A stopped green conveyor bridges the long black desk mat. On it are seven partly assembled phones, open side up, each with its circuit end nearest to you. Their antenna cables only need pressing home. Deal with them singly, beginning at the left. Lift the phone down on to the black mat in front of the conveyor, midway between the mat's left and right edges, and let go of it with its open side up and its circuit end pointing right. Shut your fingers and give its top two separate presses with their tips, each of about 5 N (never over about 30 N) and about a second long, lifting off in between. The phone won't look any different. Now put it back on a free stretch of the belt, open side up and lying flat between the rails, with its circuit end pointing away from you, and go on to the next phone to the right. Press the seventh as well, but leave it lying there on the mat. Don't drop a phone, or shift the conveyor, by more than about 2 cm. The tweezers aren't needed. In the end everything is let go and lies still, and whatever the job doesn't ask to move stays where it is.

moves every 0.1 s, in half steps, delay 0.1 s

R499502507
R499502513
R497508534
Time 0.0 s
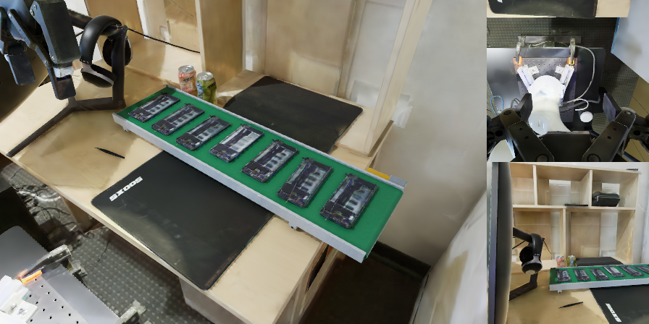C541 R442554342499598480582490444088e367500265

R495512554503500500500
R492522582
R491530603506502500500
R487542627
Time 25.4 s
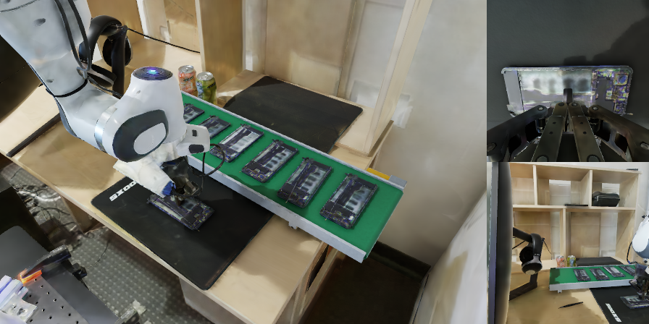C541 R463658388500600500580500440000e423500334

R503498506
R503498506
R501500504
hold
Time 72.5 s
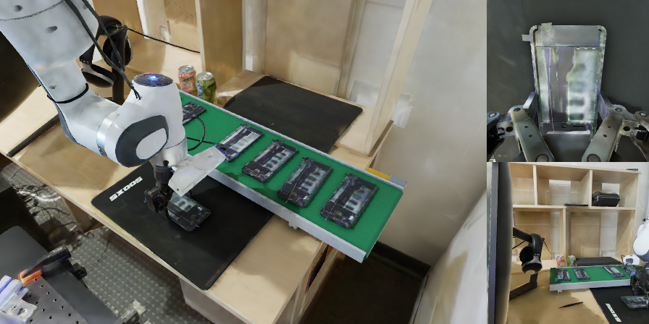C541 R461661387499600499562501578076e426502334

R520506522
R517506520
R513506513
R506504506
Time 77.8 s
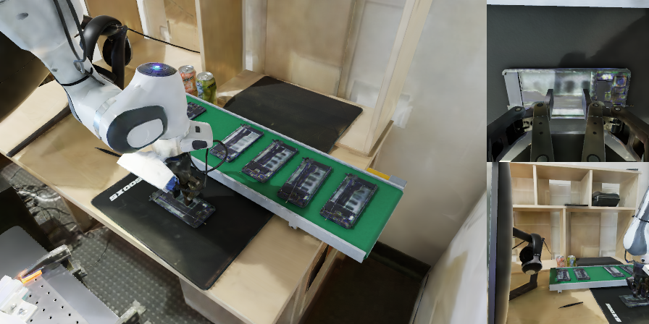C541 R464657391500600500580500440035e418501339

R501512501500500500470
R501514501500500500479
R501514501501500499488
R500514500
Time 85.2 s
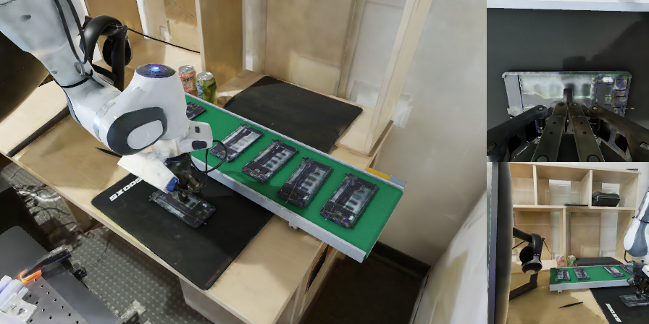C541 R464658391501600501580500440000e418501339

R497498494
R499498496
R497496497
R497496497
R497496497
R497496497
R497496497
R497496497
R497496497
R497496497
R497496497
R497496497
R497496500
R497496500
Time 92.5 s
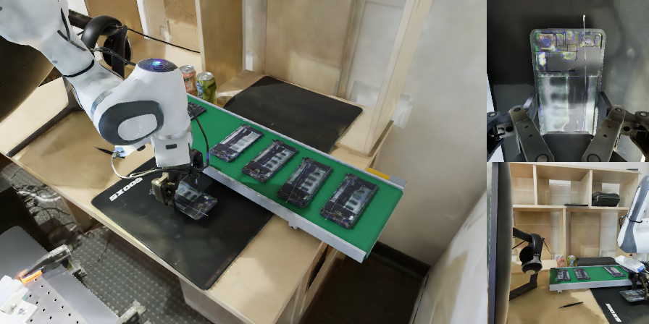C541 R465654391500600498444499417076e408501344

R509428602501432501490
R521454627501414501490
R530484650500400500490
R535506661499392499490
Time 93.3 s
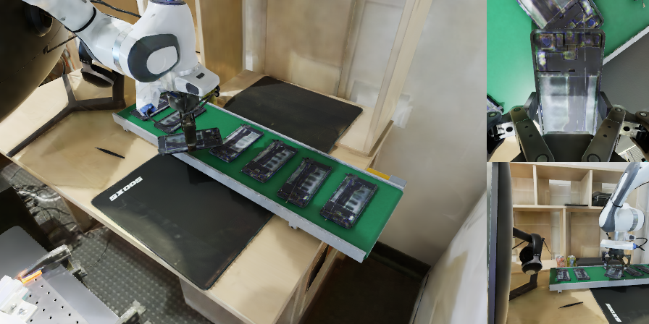C541 R469638426501600501529501404076e410504347

R538548652499404501490
R532556635499418501490
R523564602499440501490
R516568578499458504490
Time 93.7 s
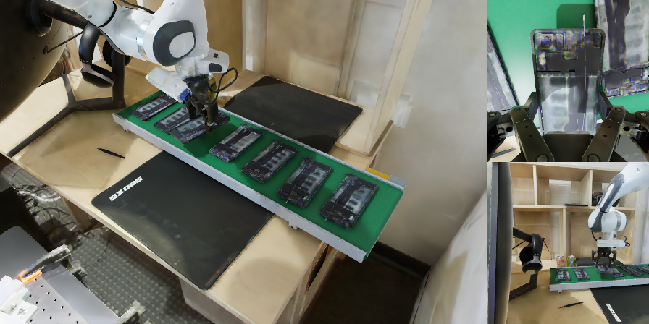C541 R473639444501600500568499427076e416514357

R509564554499474504490
R505558538500484503490
R502548530500488503490
R497540525501490504490
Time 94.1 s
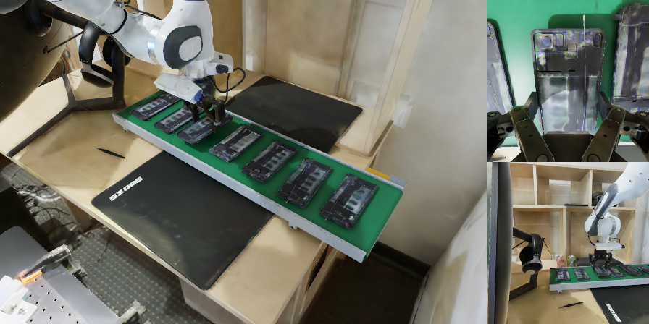C541 R475645449501600499576498435076e419520361

R496536524501492504490
R497536523501494504490
R496536521501494504490
R496538521501494504490
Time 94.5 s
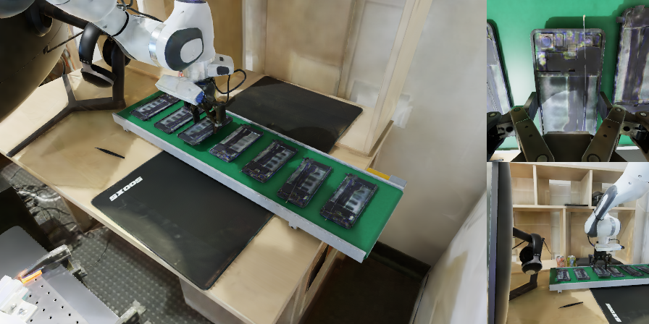C541 R475646450501600499577498436076e419522362

R493536521503494503490
R495534523503494503490
R495532523503494503490
R495532523503494503490
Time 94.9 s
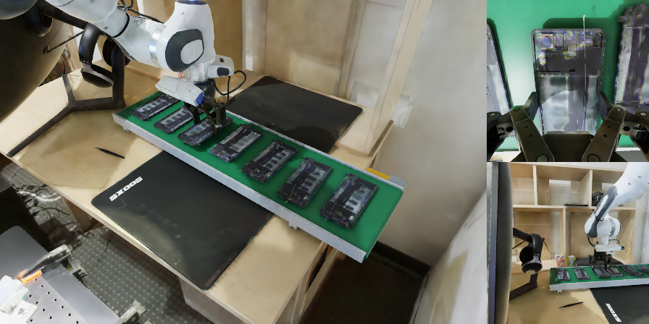C541 R475646449501600499577498436076e419522362

R496532521503494503490
R497530520
R500522517
R502512513
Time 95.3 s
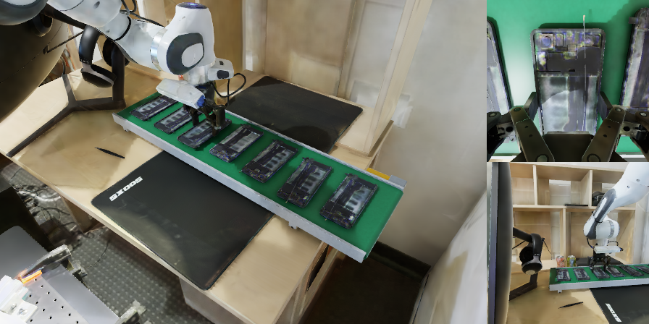C541 R474650451500600498578499438076e420524363

R503502508
R501498507
hold
hold
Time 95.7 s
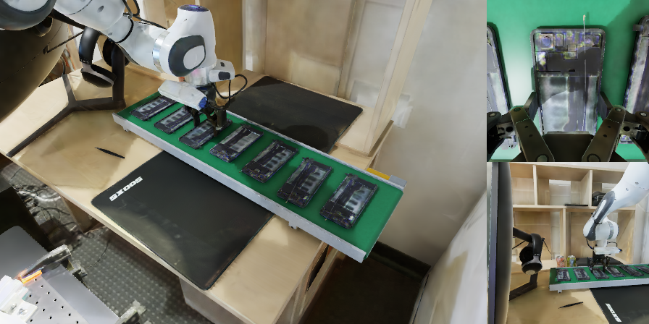C541 R475651452500600499579499438076e421526364

hold
R497498497
R497498497
R497500497
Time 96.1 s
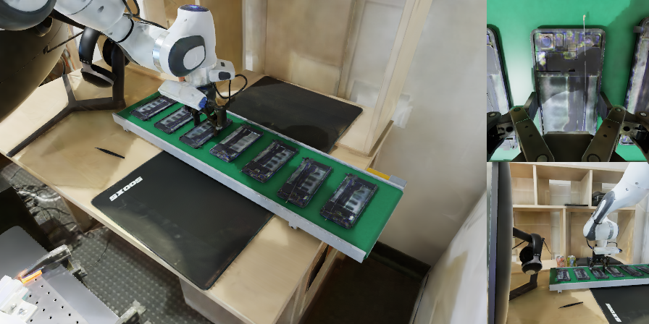C541 R475651453500600500579500438076e421526364

R499500496
R499500496
R499500496
R499496496500500500514
R499494496500500500513
R499472496500500500513
R499450496500500500507
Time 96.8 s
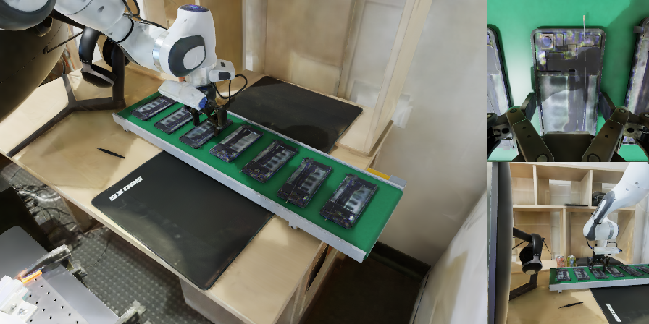C541 R475650453500600500579500438085e421525364

R507444490
R514444480
R539460454
R563476433493500501500
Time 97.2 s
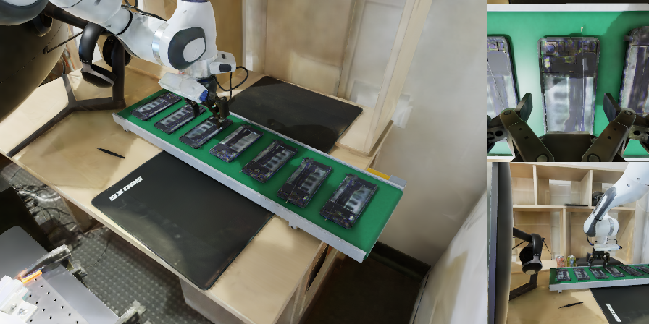C541 R477645454501600503579501438088e421523362

R588488413492500503500
R601492403492500503500
R586498413494500503500
R566504427494500503500
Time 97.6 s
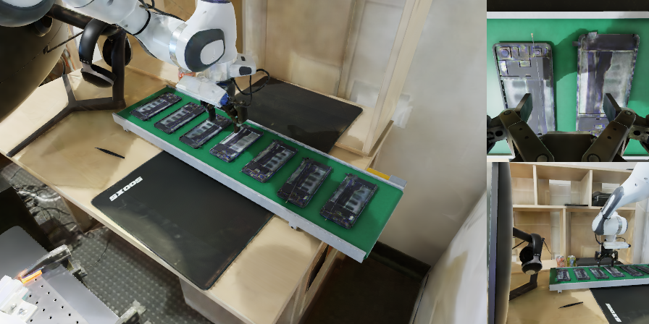C541 R491644445501600502578500438088e426523359

R532512453494500503500
R508520472
R494524486
R490526493
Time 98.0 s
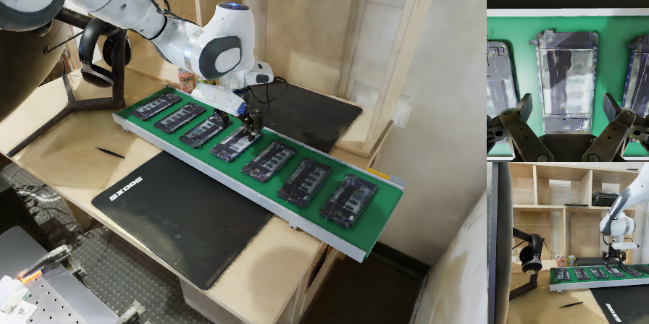C541 R499645438501600501578500438088e430523357

R493522496
R494518497
R497514500
R499512501
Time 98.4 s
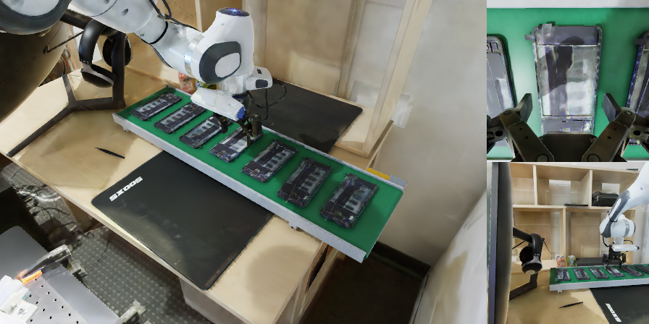C541 R498648437500600500578500438088e430524358

R499510501
R499510501
R499512501
R499512501
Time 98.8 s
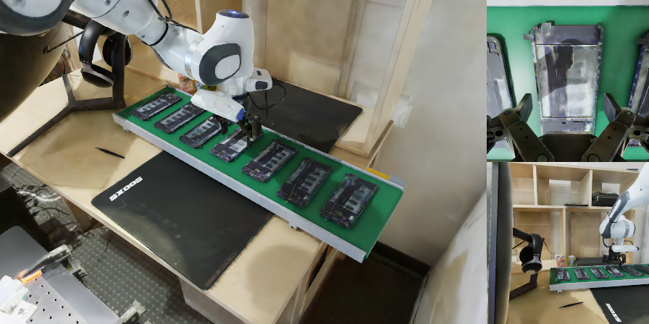C541 R498649437500600500578500438088e430524358

R499510501
R500508503
R500506503
R500504503
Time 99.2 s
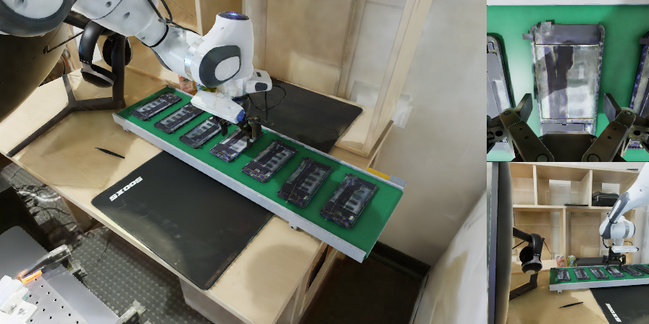C541 R498650437500600500578500438088e430525359

R500504503
hold
hold
hold
hold
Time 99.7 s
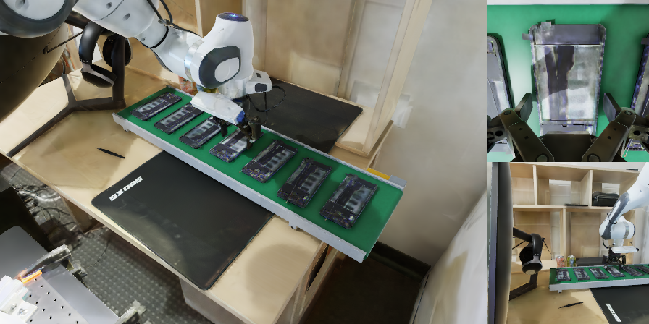C541 R498651437500600500578500438088e430525359

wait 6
R501500499500500500460
R501500499500500500460
R503498497500500500460
R500498497500500500460
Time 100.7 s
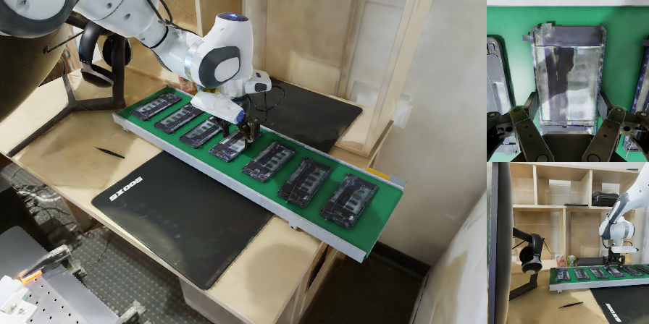C541 R498651438500600500578500438076e430525359

R500500497500500500460
R500498497500500500460
R500488497
R500476497
R494460492500494500490
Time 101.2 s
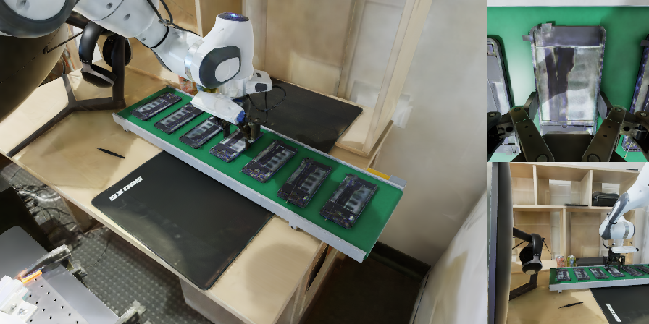C541 R498650437500600500578500438076e430525359

R489444486500488500490
R471448466499470501490
R456456442497454503490
R431468410496432501490
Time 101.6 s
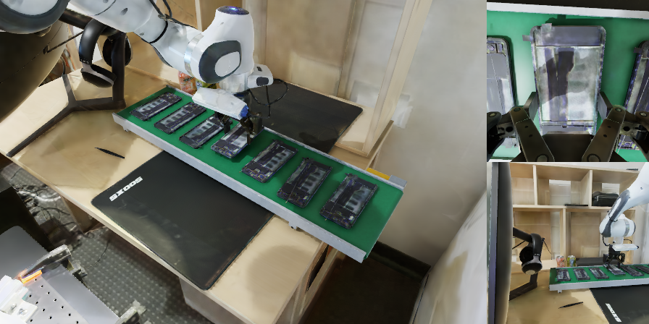C541 R498647438501600501583500445076e429523357

R416476389496416501490
R403478376499402501490
R397478365501394501490
R396474361501390501490
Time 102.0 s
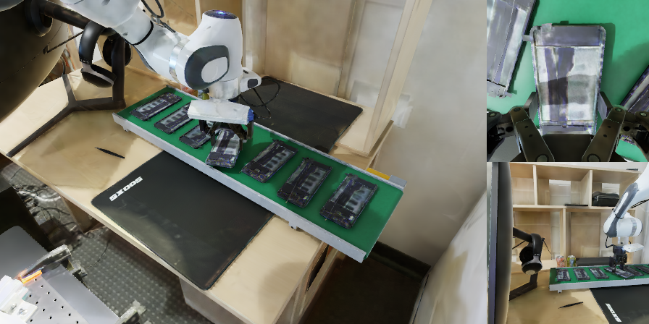C541 R490646426500600499599500483076e427514351

R394472359503388500490
R394476362501388499490
R394480365503390497490
R404500378503400497490
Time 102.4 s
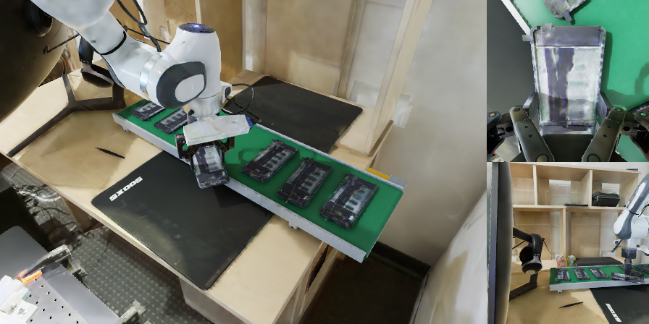C541 R477647408498600499593502537076e424504340

R416518389503410497490
R434536413503430497490
R450546434503446497490
R467542459503466497490
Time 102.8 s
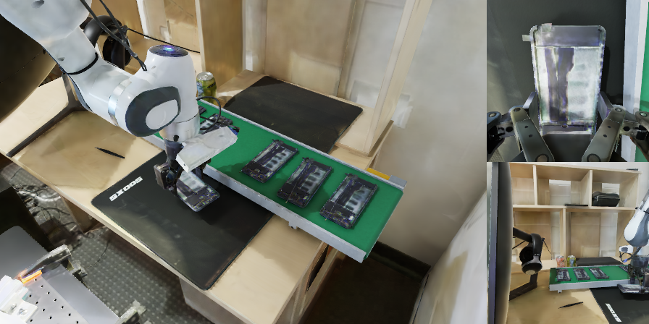C541 R466652394498600499569502572076e422500334

R480540480503480497490
R489532494503488497490
R492526500503492497490
R494518500501494499490
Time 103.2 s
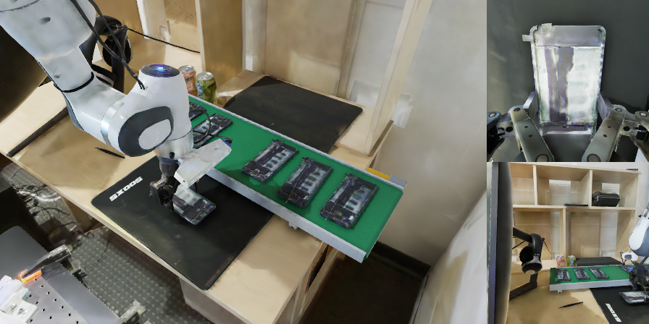C541 R464658390499600499563501578076e424501335

R496510501501494499490
R497506503
R499502504503494497490
R499502504
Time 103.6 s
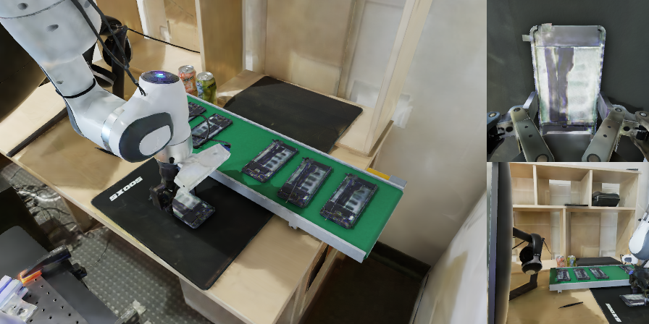C541 R463661389499600499562501578076e425503336

R499502504
hold
hold
hold
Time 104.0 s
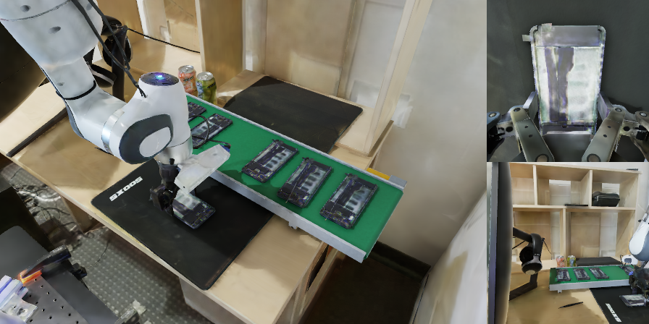C541 R463662389499600500562501579076e426503337

hold
hold
hold
R497498500
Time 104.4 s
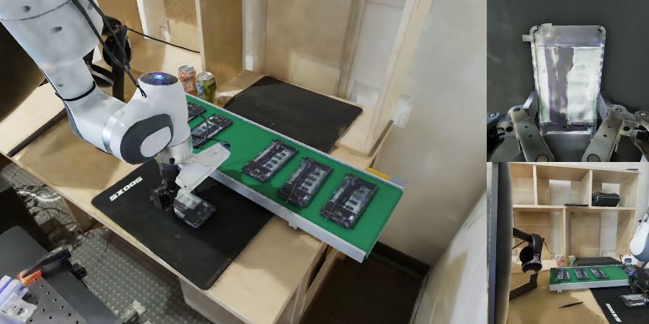C541 R464661390500600500560500580076e426503337

R496500499500502500514
R497500497500502500512
R497486497500502500512
R497472497499502501507
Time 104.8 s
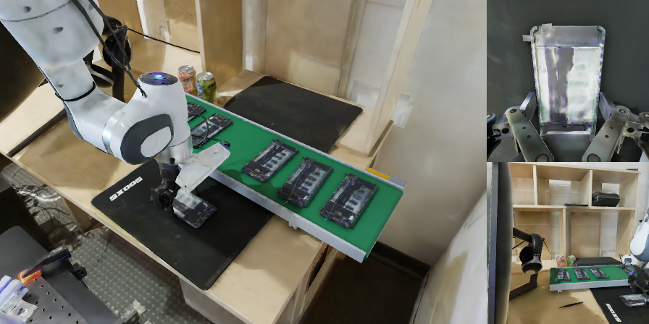C541 R464661390500600500560500580085e426503336

R497468497499520501500
R499466496499538501500
R496474493499576501500
R493482490497608503500
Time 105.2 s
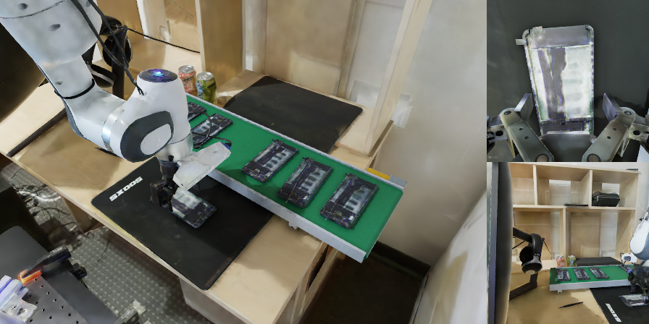C541 R464659391501600502569498572088e425502336

R491486492497632503500
R491486494497646503500
R491486497497652503500
R493486499497654503500
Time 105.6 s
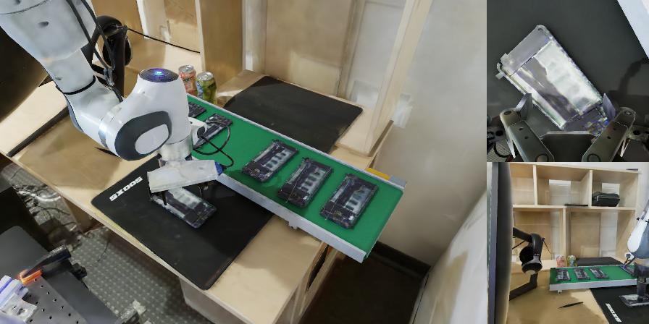C541 R465659391501600501599499515088e423502337

R493486499499634501500
R493486499499614501500
R492488500497574503500
R491490497499542504500
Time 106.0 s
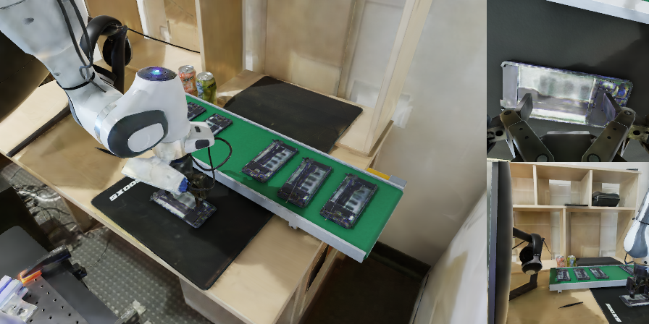C541 R465659391501600501587499451088e419502340

R491490497499520504500
R493490496499510504500
R493490496497506503500
R491490497
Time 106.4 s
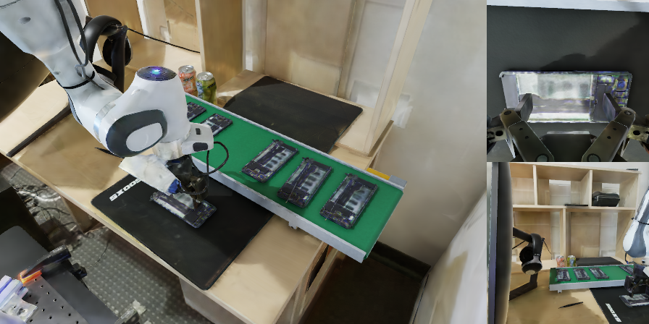C541 R465659391502600501581499441088e418502341

R490492499
R492492500
R494492500
R500494500
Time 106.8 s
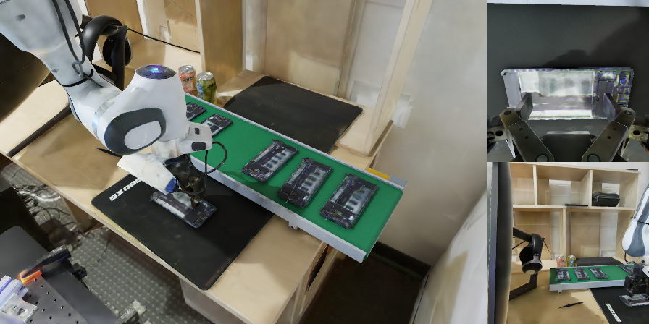C541 R464658391500600500580499439088e417501341

hold
hold
hold
hold
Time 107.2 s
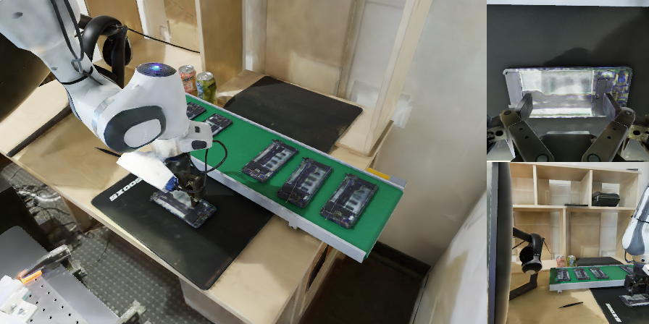C541 R464657391500600500579500439088e416501340

hold
R500504500500498500460
R500504500500498500460
R500504500500498500460
R500506500500498500460
